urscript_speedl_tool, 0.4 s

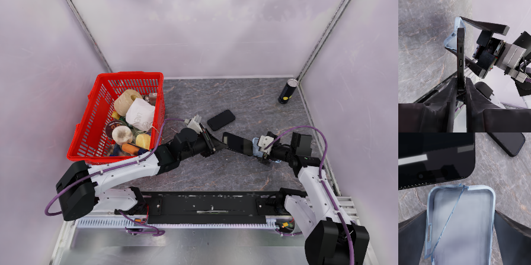R 244 749 341, -69 50 52, 36 -39 85, 78. L 76 649 307, 79 35 50, 45 -89 -8, 8. Camera 851, -2 87 49, 100 3 0

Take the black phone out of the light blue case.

speedl(in_tool([-0.077, 0.060, -0.038, 0.37, -0.35, 0.19]), a=5) # right
rq_move(49) # right
speedl(in_tool([-0.055, -0.069, 0.001, 0.00, 0.48, -0.37]), a=5) # left
rq_move(255) # left
